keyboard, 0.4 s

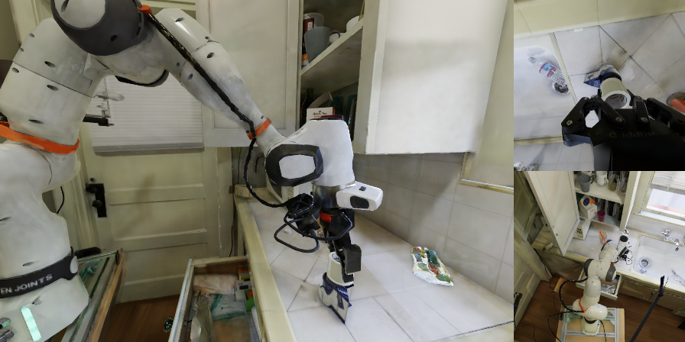R 195 305 394, 17 99 1, -4 0 100, 58. Camera 384, 0 18 98, 100 1 0

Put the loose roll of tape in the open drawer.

> a42 r26 w16 q3 x40
